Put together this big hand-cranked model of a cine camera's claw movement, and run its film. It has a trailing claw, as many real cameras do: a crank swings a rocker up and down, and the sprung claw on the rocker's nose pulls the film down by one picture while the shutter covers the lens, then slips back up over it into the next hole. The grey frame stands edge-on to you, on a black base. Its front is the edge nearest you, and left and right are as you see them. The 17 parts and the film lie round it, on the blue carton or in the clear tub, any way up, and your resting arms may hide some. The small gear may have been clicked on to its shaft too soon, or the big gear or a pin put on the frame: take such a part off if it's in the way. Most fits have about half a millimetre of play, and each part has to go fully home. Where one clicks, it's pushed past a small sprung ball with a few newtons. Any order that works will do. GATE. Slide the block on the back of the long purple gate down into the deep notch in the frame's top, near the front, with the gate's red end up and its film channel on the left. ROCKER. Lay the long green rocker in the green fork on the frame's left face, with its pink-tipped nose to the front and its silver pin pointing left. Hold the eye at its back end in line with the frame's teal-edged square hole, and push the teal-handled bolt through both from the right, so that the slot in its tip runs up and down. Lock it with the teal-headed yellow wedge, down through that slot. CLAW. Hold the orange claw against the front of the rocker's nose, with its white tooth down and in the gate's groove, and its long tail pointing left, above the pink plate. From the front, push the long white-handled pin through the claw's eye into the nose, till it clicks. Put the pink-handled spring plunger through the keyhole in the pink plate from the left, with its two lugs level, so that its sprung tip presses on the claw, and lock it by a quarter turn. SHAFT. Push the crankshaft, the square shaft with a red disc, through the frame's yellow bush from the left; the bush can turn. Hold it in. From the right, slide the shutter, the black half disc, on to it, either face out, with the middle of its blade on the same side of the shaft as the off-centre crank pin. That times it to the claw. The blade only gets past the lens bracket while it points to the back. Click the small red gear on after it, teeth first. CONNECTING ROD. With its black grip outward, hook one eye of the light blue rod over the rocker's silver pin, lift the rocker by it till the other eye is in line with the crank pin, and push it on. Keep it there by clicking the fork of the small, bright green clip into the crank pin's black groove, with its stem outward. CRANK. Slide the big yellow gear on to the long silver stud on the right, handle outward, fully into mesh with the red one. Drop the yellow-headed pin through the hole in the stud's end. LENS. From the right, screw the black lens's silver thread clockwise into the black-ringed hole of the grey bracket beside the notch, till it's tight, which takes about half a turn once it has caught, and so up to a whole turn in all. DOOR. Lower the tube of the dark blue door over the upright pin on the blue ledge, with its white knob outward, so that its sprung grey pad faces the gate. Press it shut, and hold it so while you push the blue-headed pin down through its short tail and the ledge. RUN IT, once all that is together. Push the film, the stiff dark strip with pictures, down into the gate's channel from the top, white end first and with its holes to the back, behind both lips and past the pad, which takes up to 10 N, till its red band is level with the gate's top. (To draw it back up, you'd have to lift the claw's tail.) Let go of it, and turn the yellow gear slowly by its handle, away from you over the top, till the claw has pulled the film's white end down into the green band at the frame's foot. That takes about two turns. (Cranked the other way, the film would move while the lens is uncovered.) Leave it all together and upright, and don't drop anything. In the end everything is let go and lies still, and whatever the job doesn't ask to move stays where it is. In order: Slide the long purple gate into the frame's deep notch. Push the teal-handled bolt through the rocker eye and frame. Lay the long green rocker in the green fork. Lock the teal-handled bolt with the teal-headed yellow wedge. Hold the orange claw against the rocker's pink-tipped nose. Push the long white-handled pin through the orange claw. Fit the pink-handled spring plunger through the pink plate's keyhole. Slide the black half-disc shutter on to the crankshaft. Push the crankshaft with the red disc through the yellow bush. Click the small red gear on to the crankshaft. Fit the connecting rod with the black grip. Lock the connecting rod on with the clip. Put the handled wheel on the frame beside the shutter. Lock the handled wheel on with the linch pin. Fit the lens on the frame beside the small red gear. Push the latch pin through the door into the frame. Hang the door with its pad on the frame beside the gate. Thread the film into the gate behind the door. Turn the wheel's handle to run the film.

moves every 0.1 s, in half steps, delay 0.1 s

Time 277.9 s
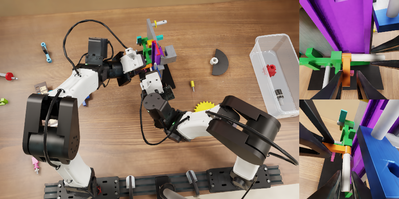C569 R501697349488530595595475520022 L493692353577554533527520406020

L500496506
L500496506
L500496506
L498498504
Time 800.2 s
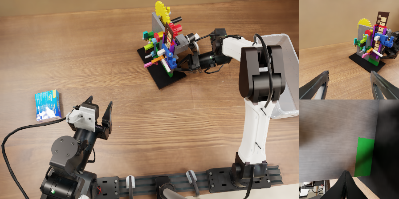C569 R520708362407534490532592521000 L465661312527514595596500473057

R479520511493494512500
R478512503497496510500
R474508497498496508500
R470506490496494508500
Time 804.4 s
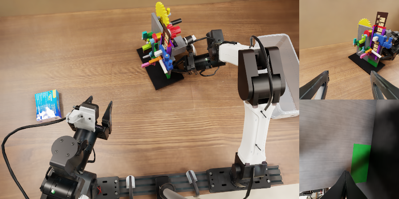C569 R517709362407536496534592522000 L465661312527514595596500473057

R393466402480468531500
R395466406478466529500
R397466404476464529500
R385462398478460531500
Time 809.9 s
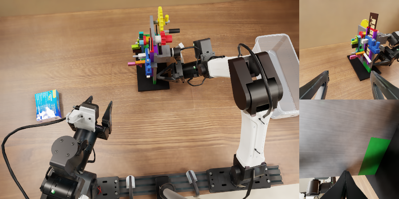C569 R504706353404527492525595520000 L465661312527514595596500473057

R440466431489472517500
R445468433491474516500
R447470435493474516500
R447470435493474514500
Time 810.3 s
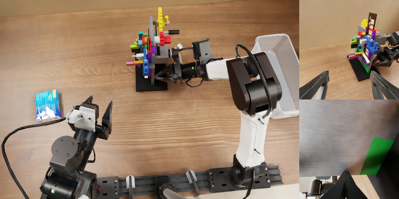C569 R502705352404525492523595519000 L465661312527514595596500473057

R449470437493474514500
R500500500500500500500
hold
R496498496
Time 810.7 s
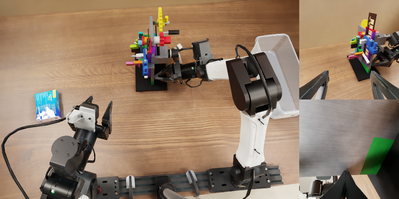C569 R502705352404525492523595518000 L465661312527514595596500473057

R498498496
R498498496
R498498498
R498496498
R498496498
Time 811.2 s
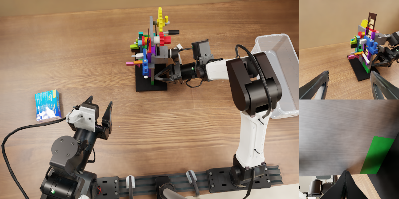C569 R502705352404525492524595518000 L465661312527514595596500473057

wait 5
R512496503
R528496505500502502500
R539494512506502502500
R553492521508504502500
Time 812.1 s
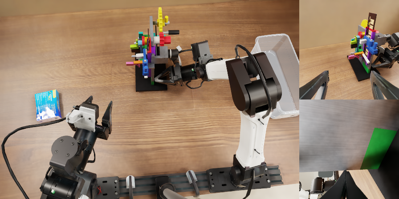C569 R503706348404525487523596514000 L465661312527514595596500473057

R565488527512506503500
R572486536518508503500
R568488536520508503500
R550490533520506503500
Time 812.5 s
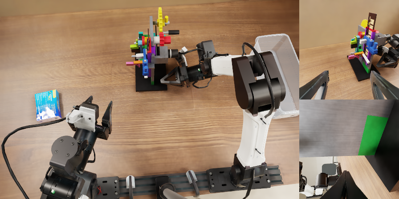C569 R510704348404525486523597512000 L465661312527514595596500473057

R544494530518506501500
R543500526514506501500
R547502526510508501500
R547506528510508501500
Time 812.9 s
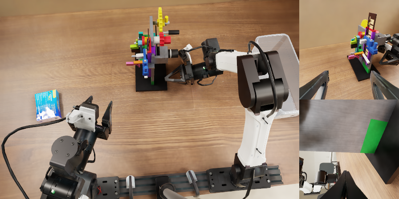C569 R513702349404524487522596517000 L465661312527514595596500473057

R545508526508508500500
R545510524506508500500
R543516522504508498500
R537520524504508498500
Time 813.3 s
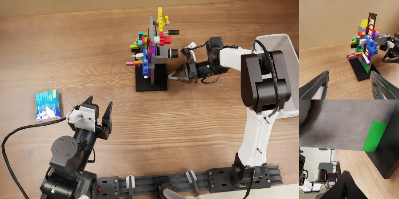C569 R516700349404524487521596519000 L465661312527514595596500473057

R533522522502508498500
R529524520498508498500
R529524520496510498500
R529524520496510498500
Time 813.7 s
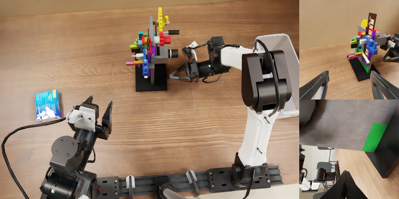C569 R516700350404524487521595522000 L465661312527514595596500473057

R529524518494510498500
R523520515494508498500
R514514509
R506506506
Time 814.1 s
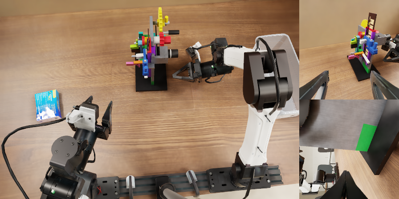C569 R519703351403524490522596519000 L465661312527514595596500473057

R502502504
hold
hold
hold
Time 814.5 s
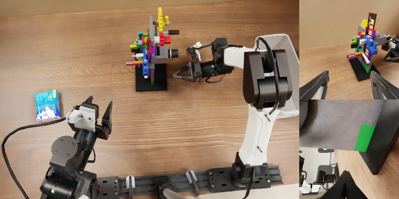C569 R519703352403524491522596518000 L465661312527514595596500473057

R517486523502510504509
R532470544503520510509
R538464542497522512505
R537454528487522515507
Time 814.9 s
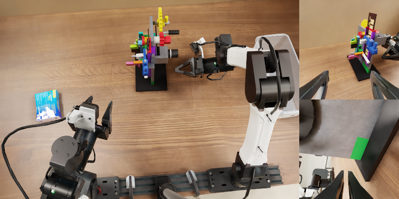C569 R524702360403523501523594524007 L465661312527514595596500473057

R531444524487520517507
R527438521485518519510
R527442517479516519507
R523450511475514519511
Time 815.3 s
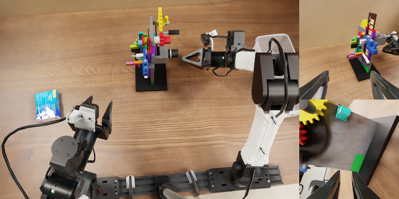C569 R529696369402516514519594528020 L465661312527514595596500473057

R521456511475514517508
R519458511475514517511
R517460513477514519508
R515466515475514519511
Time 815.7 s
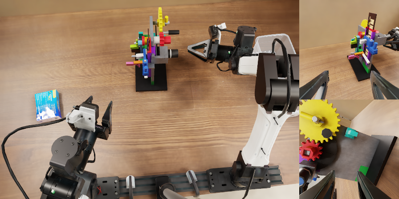C569 R533688375403507523515593533035 L465661312527514595596500473057

R515482519467514520508
R503500516467510522506
R493504516471506525500
R481504515469504520500
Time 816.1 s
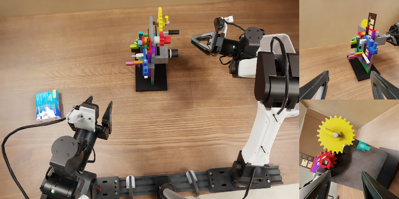C569 R535682378404498526508593536044 L465661312527514595596500473057

R475502517469504516500
R471490515481504511500
R471488513492504508500
R473492513496504506500
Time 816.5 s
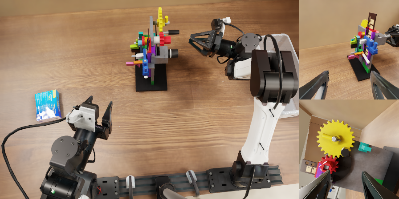C569 R532682379404495527502597524044 L465661312527514595596500473057

R475494513500504506500
R475494513500504506500
R477496511498504506500
R484496509498504504500
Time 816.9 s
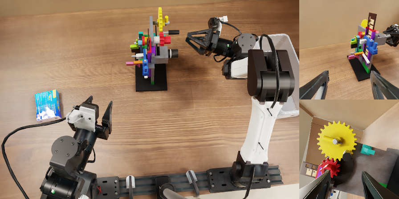C569 R530682380404493527500597525044 L465661312527514595596500473057

R488496507
R490498505
R490498505
R490498505
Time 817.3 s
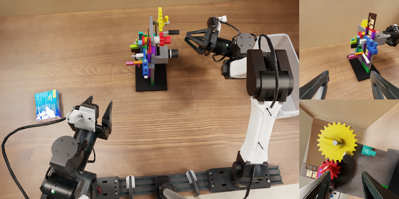C569 R530681380404493528500597525044 L465661312527514595596500473057

R490498505
R492498504
R496500504
hold
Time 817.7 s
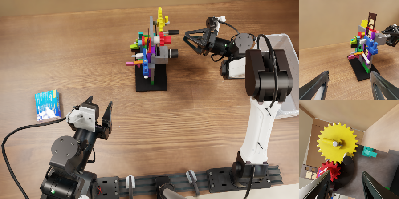C569 R529681381404492529499597525044 L465661312527514595596500473057

hold
hold
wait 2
R484500503
R470500508
